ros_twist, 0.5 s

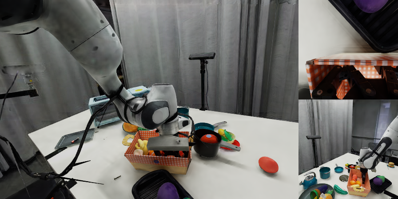R 530 -194 19, -5 -5 -100, -46 89 -2, 50. Camera 174 -476 471, 67 67 -31, 66 -73 -15

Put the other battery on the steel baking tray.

twist: {linear: {x: 0.007, y: 0.008, z: 0.056}, angular: {x: 0.01, y: 0.01, z: -0.01}}
gripper: {position: 0.010}
